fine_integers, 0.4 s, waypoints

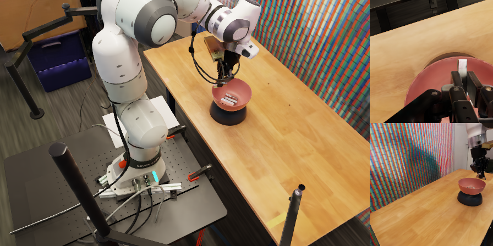R 380 148 195, -26 -3 -97, 20 98 -8, 9. Camera -118 -618 1079, 25 56 -79, 91 -41 0
37985,14768,19477,-3080,-28697,821,860

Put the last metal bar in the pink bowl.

43345,14046,14409,-2605,-28606,942,21
